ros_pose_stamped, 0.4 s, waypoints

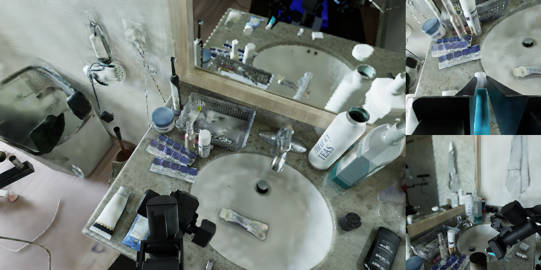R 312 130 82, 70 19 -68, -1 -96 -28, 11. Camera 153 1 755, 47 21 -86, 40 -92 0
pose: {position: {x: 0.3117, y: 0.1299, z: 0.0825}, orientation: {x: -0.915, y: 0.058, z: -0.377, w: 0.130}}
gripper: {position: 0.0109}

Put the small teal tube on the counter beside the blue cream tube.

pose: {position: {x: 0.2559, y: 0.1462, z: 0.0353}, orientation: {x: -0.919, y: 0.024, z: -0.364, w: 0.150}}
gripper: {position: 0.0060}
